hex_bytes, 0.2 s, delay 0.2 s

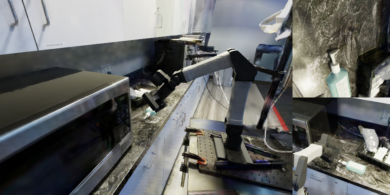R 43 382 746, -50 78 39, -59 -63 51, 63. Camera 500, -1 41 91, 100 1 0

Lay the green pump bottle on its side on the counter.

7FE7FD7FB7FD80480629A
